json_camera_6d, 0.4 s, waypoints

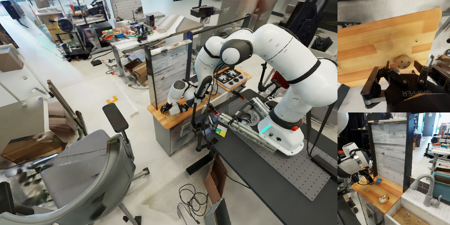R -6 -6 1156, -20 47 86, -88 29 -37, 86. Camera 884, 0 -66 -75
{"arm": {"position": [-0.006, -0.006, 1.156], "rotation": [0.422, 0.835, -0.353, -0.883, 0.291, -0.368], "gripper": 0.086}}

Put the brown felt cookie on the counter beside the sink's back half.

{"arm": {"position": [-0.008, -0.006, 1.156], "rotation": [0.432, 0.827, -0.359, -0.880, 0.298, -0.371], "gripper": 0.025}}
